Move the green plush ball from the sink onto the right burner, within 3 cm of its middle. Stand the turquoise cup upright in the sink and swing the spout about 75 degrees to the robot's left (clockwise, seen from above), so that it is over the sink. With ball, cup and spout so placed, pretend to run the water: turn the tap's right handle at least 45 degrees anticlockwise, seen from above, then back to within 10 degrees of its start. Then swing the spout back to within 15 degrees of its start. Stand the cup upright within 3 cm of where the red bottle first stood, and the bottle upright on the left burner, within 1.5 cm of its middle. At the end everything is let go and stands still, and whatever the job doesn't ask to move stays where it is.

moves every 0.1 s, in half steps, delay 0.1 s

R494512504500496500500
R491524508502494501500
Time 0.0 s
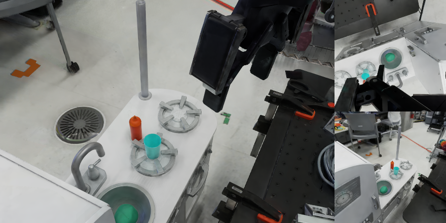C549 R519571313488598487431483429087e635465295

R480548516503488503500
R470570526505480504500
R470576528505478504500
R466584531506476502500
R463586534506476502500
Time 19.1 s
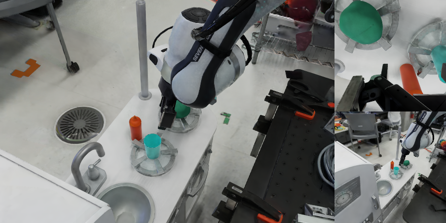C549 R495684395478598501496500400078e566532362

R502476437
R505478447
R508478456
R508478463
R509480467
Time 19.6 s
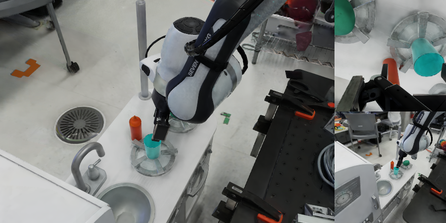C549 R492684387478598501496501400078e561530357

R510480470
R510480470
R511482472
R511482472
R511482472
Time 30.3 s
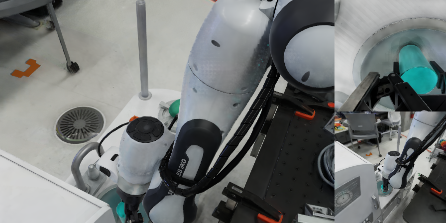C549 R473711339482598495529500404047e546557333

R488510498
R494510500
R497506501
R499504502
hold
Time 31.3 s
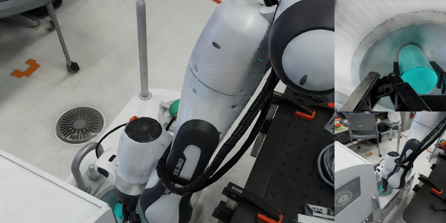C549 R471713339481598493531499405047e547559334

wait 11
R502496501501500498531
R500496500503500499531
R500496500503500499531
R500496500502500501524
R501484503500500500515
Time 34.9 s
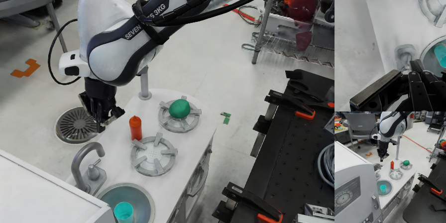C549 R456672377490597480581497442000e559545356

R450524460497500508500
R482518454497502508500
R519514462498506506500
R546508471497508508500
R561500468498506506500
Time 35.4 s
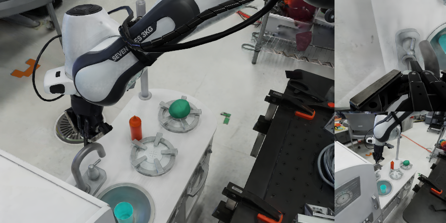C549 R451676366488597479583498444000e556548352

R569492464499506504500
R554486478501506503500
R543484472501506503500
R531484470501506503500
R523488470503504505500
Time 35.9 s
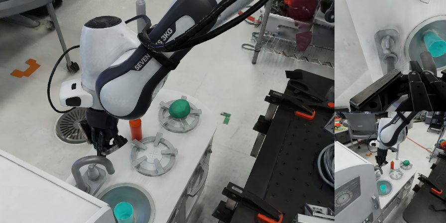C549 R461676358488597478583497444000e558540355

R515490482503504505500
R508492488503506505500
R501492492503506505500
R496492492503506505500
R492492493503506505500
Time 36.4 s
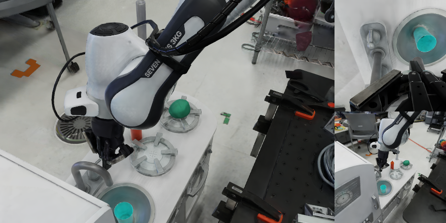C549 R464676352489597477583496444000e558536355

R490494492504504506500
R488494498504504506500
R486494497504504506500
R485494499504506506500
R484494503504506508500
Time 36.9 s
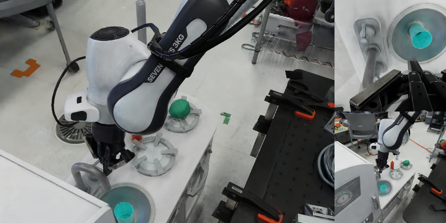C549 R465675348489597477583496444000e558534354

R485494508504506508500
R485496512504504506500
R485496514504504506500
R485496514504504506500
R485494514504504506500
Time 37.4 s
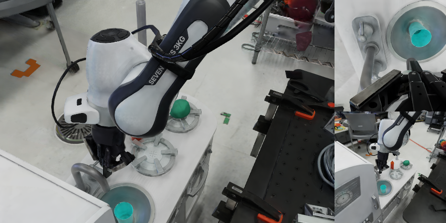C549 R465675347489597477583497444000e558534354

R487496513503504505500
R491498508
R494500504e494498492
Re494498492
hold
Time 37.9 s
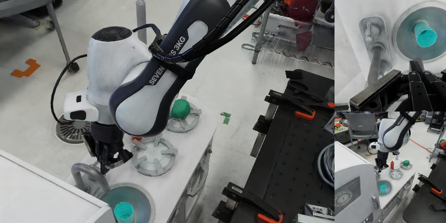C549 R463675349486597479582500443000e558534353

R497498495
hold
hold
hold
hold
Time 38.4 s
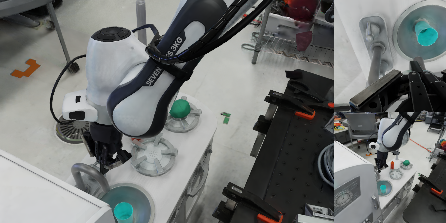C549 R462674349486597479581500442000e557533352

hold
hold
hold
hold
R507502511
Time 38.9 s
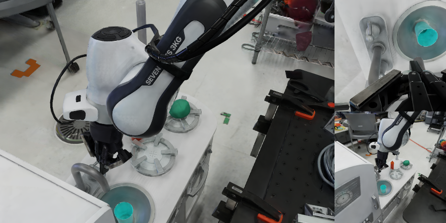C549 R463675349486597479582500443000e557533352

R511502523
R505512548509504503534
R496518570518506508534
R475530580530510512532
R458540576537512515523
R459534547530510512514
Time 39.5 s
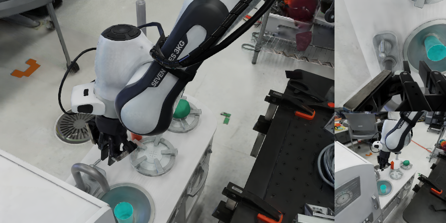C549 R463677360481598489580508441024e556534351

R455542527524508510505
R457552521520508509500
R465564524515506507500
R470568520509506505500
R477564513503504503500
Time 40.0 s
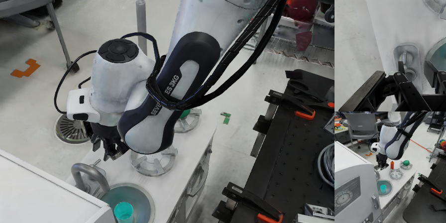C549 R457682366477597504578521440035e551540344

R480560510
R483554507
R486548504
R487546500
R490542499
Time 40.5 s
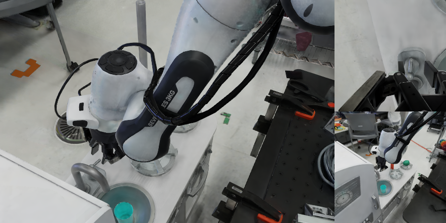C549 R455688368475597505577522440035e550547343

R492542499
R492544497
R494538498
R497534497
R499528497
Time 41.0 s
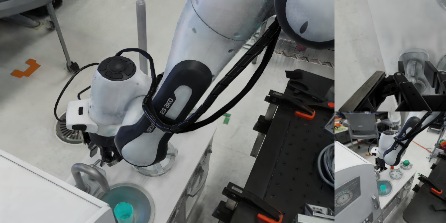C549 R454691368474597505576523440035e550551342

R501526498
R503524499499502497465
R501520498498502499465
R499514497498504499468
R499508497497504501478
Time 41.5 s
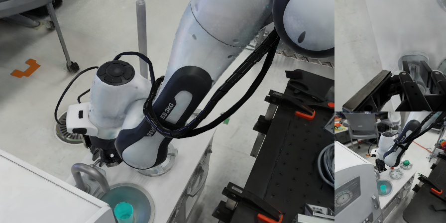C549 R454693368476597505577523440017e550553342

R498502499497502501487
R500500500497502501491
R500500500499502502491
R500500500499500502491
hold
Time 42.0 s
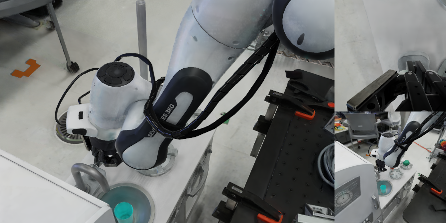C549 R454694368476597505576522439009e551555343

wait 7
R500500500502496501491
R499496502502490501491
R497494503506478500491
R494494504509468499491
R492498504511458497491
R490500505513452498491
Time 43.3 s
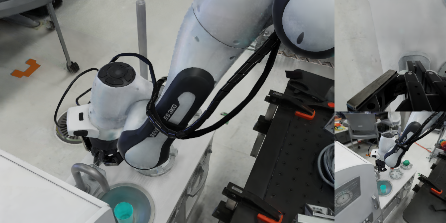C549 R453694368474597505581524447008e551555343

R488504504514448496491
R488504504513448494491
R489502503513448494491
R489502503513448494491
R489502501515446492491
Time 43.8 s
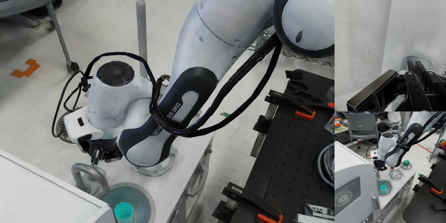C549 R451694369473596505594528479008e553558345

R489502501515446492491
R490502499515448492491
R490502499513448492491
R491502497513450492491
R492502497513450492491
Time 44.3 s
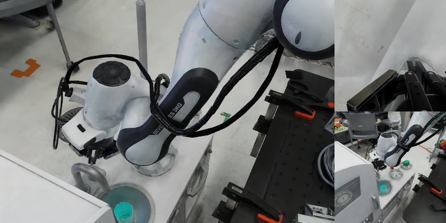C549 R448694369472596505596527511008e554561346

R494502498511460493491
R497504497509468492491
R499504497504480493492e494504487
R503502499503488492491
R503500499503492492491
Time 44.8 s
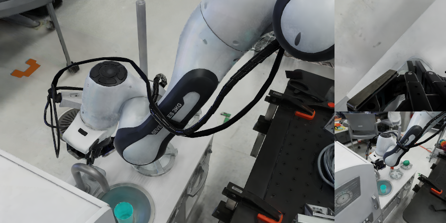C549 R447694369472596505592526528008e554563346

R504500499503494492491
R500500500500500500492
hold
R501498498
R503496499
R503496499
R505494497
R507492498
R508492496
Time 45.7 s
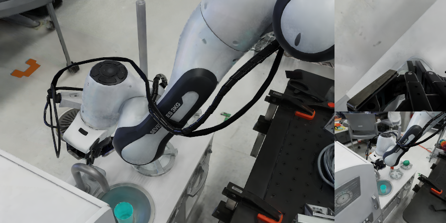C549 R447694369471596504592526529008e554563346

R509490497
R509490497
R509490497
R509490497
R509490497
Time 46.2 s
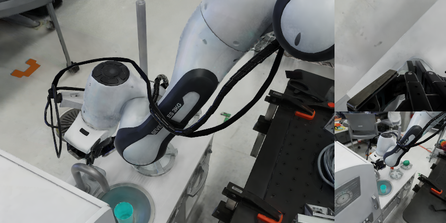C549 R447694369470595505592527529008e554562346

R509490497
R509490497
R509490497
R509490497
R509490497
R511490497499504496491
R511488497497510495491
R515486499494522492491
R520486498494532487491
R520486498491542489491
R522486497489546490491
R522486497488550492492
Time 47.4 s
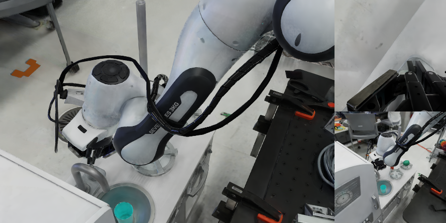C549 R448694369472596504595527513008e553561345

R523486495487552494491
R523486495487552494491
R521486494489552496492
R522486492489552496491
R522486492489552496492
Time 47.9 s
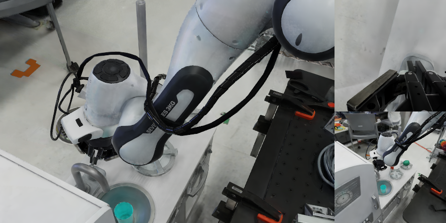C549 R451694369474597504594526476008e552558344

R520488490488552498492
R520488490488552498491
R518488489488550498492
R518486489491548497492
R516486491492538497492
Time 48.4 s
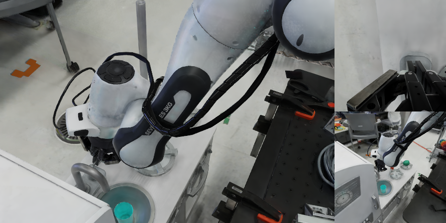C549 R453694368474597504581524446008e551556343

R514486490495530496492
R511486491497518497491
R509486492499510496491
R508490494499506496491
R506492494
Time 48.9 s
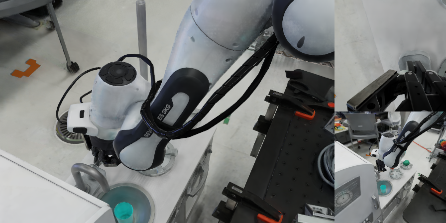C549 R454694368474597504574522437008e550555342

R500500500500500500491
hold
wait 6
R500500500500500500526
R500500500500500500526
R500500500500500500525
